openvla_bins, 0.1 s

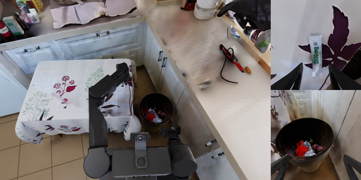R 244 257 1173, -5 -62 78, 100 -5 3, 99. L -97 -67 1242, -2 53 85, 91 -34 23, 47. Camera 1054, 1 -53 -85

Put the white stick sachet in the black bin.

128 128 128 128 128 128 253 128 130 130 128 128 128 123
